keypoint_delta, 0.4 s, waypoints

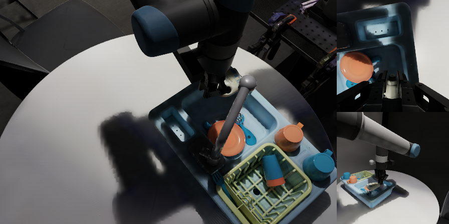R 89 598 371, -3 100 -1, -43 0 90, 17. Camera 753, 0 89 46, 100 0 0

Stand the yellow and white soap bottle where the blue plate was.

R463486634396470466410471436
